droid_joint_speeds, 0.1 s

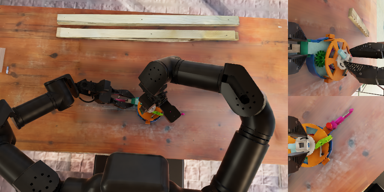R joints -116 -19 124 -100 19 -54 46, 335 -35 106, 1 0 -100, -70 71 -1, 34. L joints -61 60 -92 -101 43 0 -40, 365 56 23, -3 -82 -57, -100 3 0, 29. Camera 141 -22 1122, 22 2 -97, 7 -100 0

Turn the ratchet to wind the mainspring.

[0.13, -0.06, -0.12, 0.05, 0.00, -0.06, 0.10, 0.71, 0.00, 0.00, 0.00, 0.00, 0.00, 0.00, 0.00, 1.00]
